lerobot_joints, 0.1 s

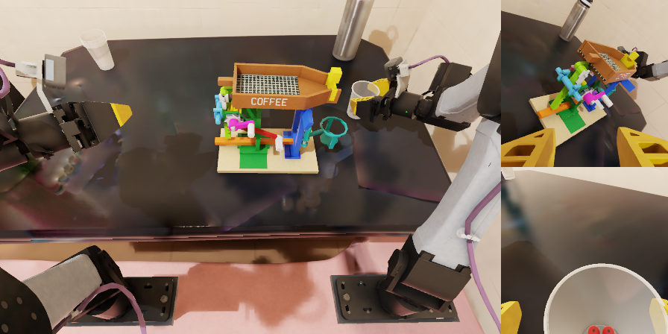R joints -24 122 63 21 -65 -32, 472 -291 80, 66 70 -26, 72 -70 -5, 86. L joints 34 61 42 -45 79 30, 247 221 237, 62 -77 -17, -58 -59 55, 37. Camera -81 11 547, 57 -1 -82, -1 -100 0
{"right_j1.pos": -23.6, "right_j2.pos": 121.8, "right_j3.pos": 62.6, "right_j4.pos": 21.5, "right_j5.pos": -65.4, "right_j6.pos": -32.0, "right_grip.pos": 92, "left_j1.pos": 34.2, "left_j2.pos": 61.1, "left_j3.pos": 41.9, "left_j4.pos": -45.1, "left_j5.pos": 79.1, "left_j6.pos": 29.8, "left_grip.pos": 40}

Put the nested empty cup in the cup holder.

{"right_j1.pos": -23.4, "right_j2.pos": 121.8, "right_j3.pos": 63.8, "right_j4.pos": 22.4, "right_j5.pos": -62.8, "right_j6.pos": -31.5, "right_grip.pos": 93, "left_j1.pos": 34.2, "left_j2.pos": 61.1, "left_j3.pos": 41.9, "left_j4.pos": -45.1, "left_j5.pos": 79.1, "left_j6.pos": 29.8, "left_grip.pos": 39}
